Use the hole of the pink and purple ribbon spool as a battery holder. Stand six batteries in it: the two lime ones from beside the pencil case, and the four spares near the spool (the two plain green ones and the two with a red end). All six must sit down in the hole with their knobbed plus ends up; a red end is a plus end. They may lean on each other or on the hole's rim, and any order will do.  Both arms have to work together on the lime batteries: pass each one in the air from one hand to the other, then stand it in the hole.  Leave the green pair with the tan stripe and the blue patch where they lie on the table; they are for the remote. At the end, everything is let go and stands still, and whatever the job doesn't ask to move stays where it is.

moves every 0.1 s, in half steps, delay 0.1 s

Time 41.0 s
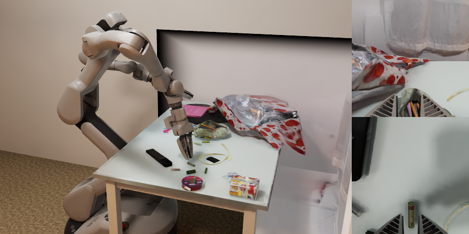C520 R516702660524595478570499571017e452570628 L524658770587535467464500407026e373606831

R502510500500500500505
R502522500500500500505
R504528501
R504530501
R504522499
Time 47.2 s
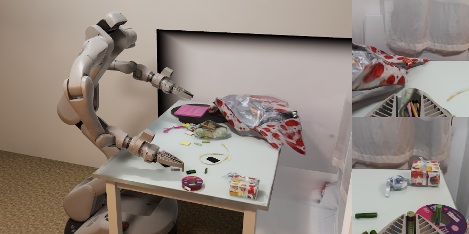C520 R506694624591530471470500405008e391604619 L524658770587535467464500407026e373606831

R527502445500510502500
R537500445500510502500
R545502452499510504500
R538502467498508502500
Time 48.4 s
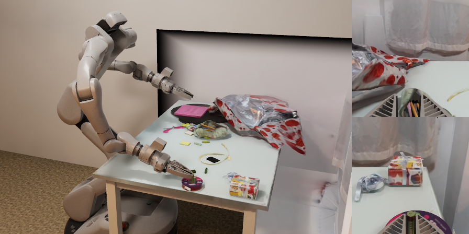C520 R517700612588532466464500407008e399608620 L524658770587535467464500407026e373606831

R502512502
R500508498
R498504498
R497502497
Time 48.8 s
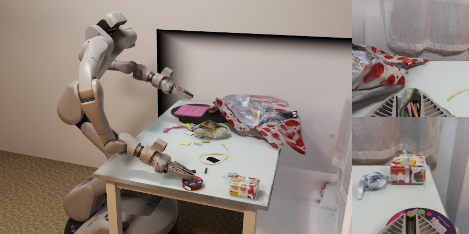C520 R518702612588532466464500407008e400609620 L524658770587535467464500407026e373606831

R497502497
hold
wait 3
R500502498500500502514
R500502498500500502507
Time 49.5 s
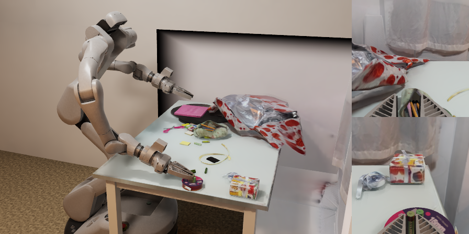C520 R517702612588532466464500407012e400609620 L524658770587535467464500407026e373606831

hold
hold
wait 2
R493498504
R487494505
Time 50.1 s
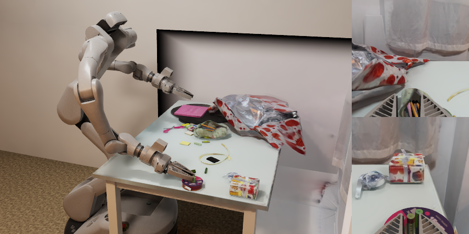C520 R517702612588533466463500407016e399608620 L524658770587535467464500407026e373606831

R478478511496492499500
R470466513489486498500
R474462514467460501500
R484462520447434501500
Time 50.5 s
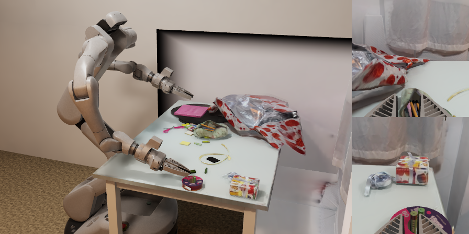C520 R512697618593530478479491403016e394603619 L524658770587535467464500407026e373606831

R488470511435426504500
R491478516434424506500
R494484520434426508500
R494488522437426509500e516462490
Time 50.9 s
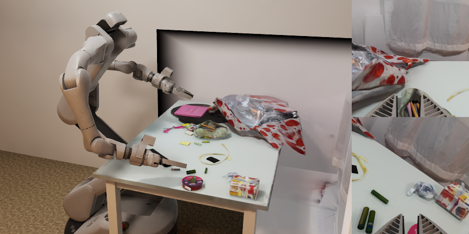C520 R509693625592533519534449421016e390596618 L524658770587535467464500407026e373606831

R493492526437426509500e530458487
R508478529436422506500
R504484528436424507500
R498492527434426508500
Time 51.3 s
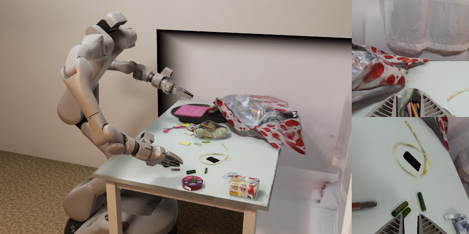C520 R504695634569556545570431479016e394588616 L524658770587535467464500407026e373606831

R498492529434424506500
R498490531436424506500
R494494528435424504500
R491496526433424502500
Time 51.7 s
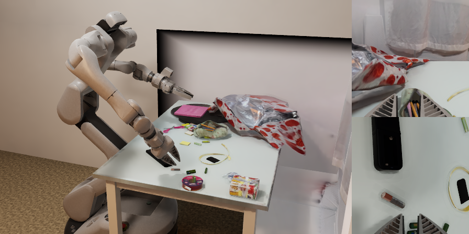C520 R500697640539582542565443550016e402579614 L524658770587535467464500407026e373606831

R491500524434424498500
R493502524434422496500
R492512518438428495500
R495516515443434492500
